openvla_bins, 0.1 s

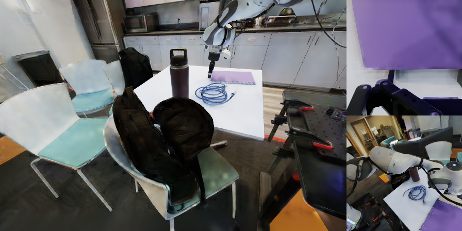R 270 -293 1031, -4 79 61, -29 58 -76, 87. Camera 393, -8 -80 -59

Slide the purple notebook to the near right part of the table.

133 127 125 128 130 129 253
